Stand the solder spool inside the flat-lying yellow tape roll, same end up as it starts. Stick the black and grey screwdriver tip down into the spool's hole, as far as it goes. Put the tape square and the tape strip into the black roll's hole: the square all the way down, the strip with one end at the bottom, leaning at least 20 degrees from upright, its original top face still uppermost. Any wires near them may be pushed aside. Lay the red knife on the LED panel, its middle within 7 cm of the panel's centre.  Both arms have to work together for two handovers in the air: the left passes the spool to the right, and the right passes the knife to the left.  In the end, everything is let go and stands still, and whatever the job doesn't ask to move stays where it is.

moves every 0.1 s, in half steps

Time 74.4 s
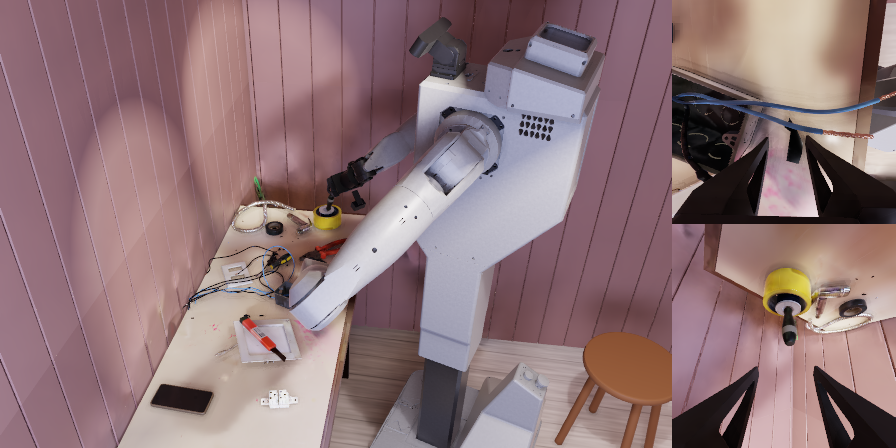C534 R502790725460568562417503444064e608728755 L490835615501595531599504485045e498730504 E500560

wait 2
L504504498
L504506498
L502506499
L502504499500500500495
L500504500500500500495
L500504500500500500495
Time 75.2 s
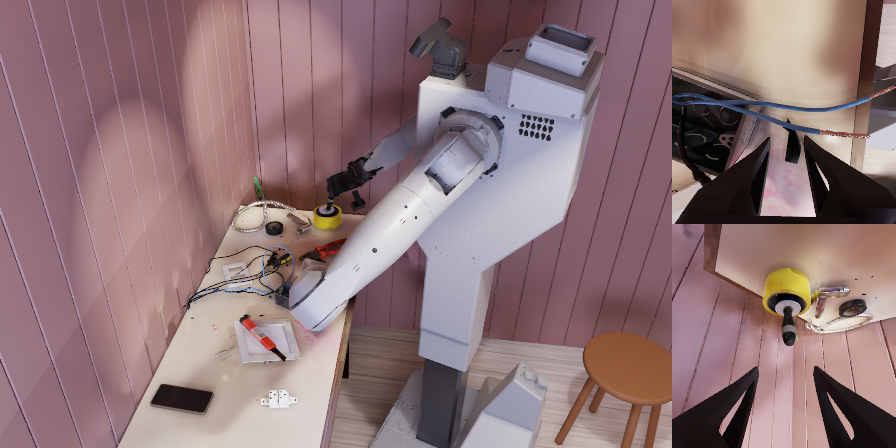C534 R501790725460568562417503444064e608728755 L490835615502595531599503485041e498730504 E500560

L496504500501500502495
L496504500499500503495
L496502500499498503495
L493502499499498503495
L494502501501500502495
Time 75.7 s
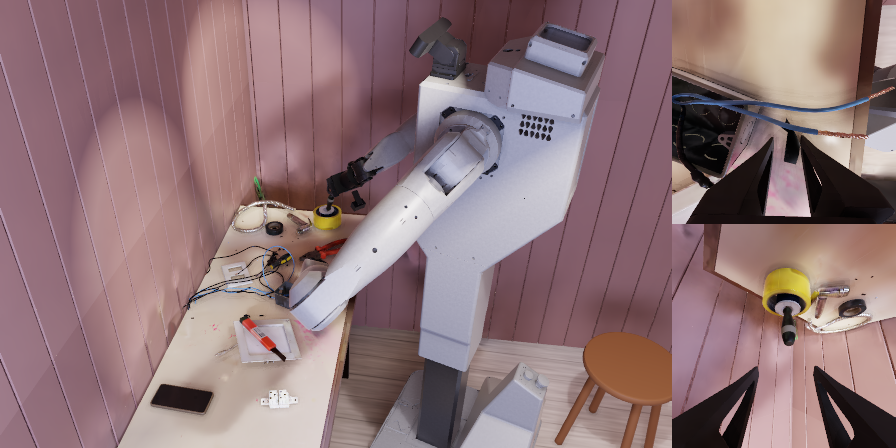C534 R501790725460568562417503444064e607728755 L491835615502595531599503485032e498730504 E500560

L496502500501500502495
L495502498499500503495
L493502499499500503495
L493502499499500503495
L493502499499500503495
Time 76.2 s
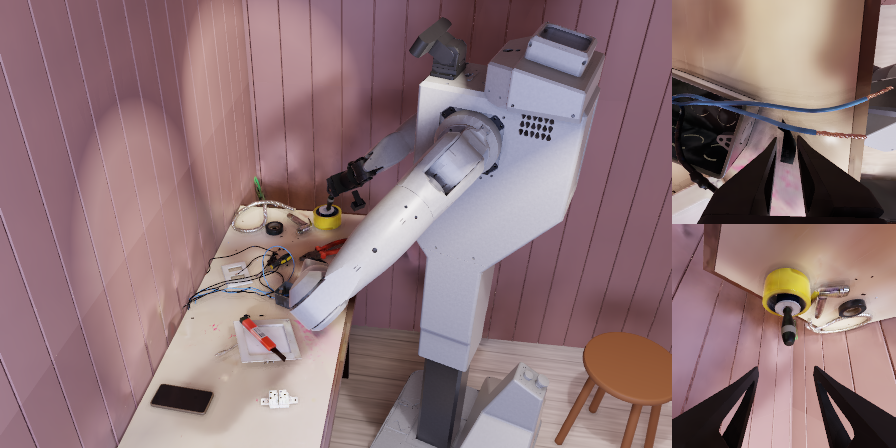C534 R501790725460568562417503444064e607728755 L491835615502595531599503485023e498730504 E500560

L496502500499498503495
L496502500501498502495
L496502500501500502495
L496504497500500500495
L495502498498500501495
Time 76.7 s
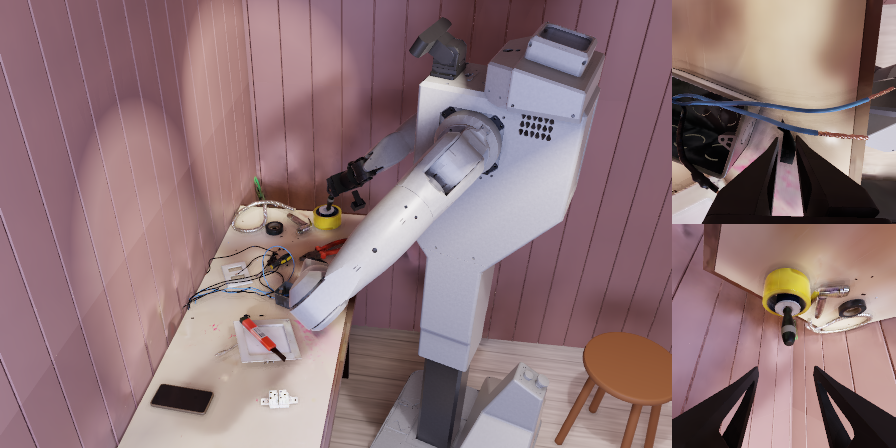C534 R501790725460568562417503444064e607728755 L490835615502595531599503485021e498730504 E500560

L495502498498500501508
L496502500
L497504499
L499504498
L497504499
L497502499
hold
L497504499
L497500499509500500500
L497496499518500500500
